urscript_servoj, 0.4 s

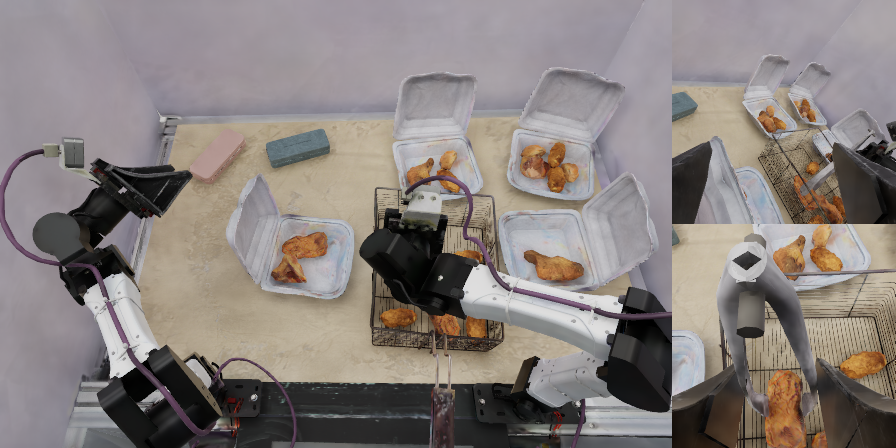R joints 61 78 56 -22 61 40, 277 -86 214, 93 -12 -35, -13 -99 0, 51. L joints 39 61 43 46 74 -63, 292 316 377, 80 -59 13, -54 -62 57, 87. Camera -157 3 986, 50 6 -87, 3 -100 -5
servoj([1.0687, 1.3665, 0.9856, -0.3861, 1.0716, 0.7031]) # right
rq_move(107) # right
servoj([0.6802, 1.0600, 0.7560, 0.7994, 1.2894, -1.0935]) # left
rq_move(3) # left

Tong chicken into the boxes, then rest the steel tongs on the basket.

servoj([1.0055, 1.2923, 1.3090, -0.6729, 1.0428, 0.6106]) # right
rq_move(182) # right
rq_move(0) # left
